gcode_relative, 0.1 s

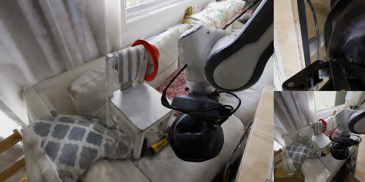R 275 143 359, -41 -1 -91, 91 -7 -41, 10. Camera 263 537 842, 49 -54 -68, -78 -63 -6

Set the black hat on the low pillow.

G91 G1 X4.4 Y-1.0 Z-28.0 A-0.9 B0.7 C-0.9 S0.2
